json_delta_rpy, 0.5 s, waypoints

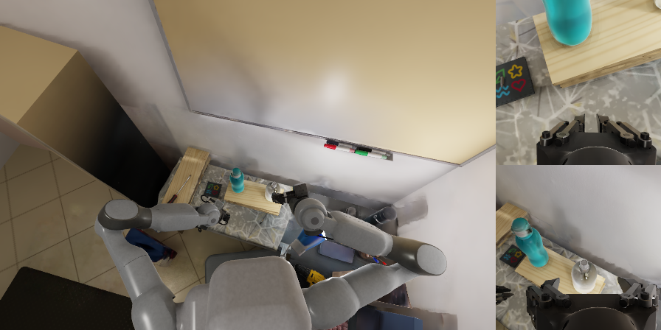R 417 -204 358, 56 10 -82, 17 -99 0, 89. L 424 62 62, 28 -22 -93, -63 -78 -1, 19. Camera 79 -35 1342, 43 -3 -90, -10 -100 -2

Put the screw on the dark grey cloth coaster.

{"left": {"position": {"x": -53.3, "y": -162.1, "z": -20.4}, "rotation": {"roll": -0.2, "pitch": 0.2, "yaw": -4.8}, "grip": 0.23}}
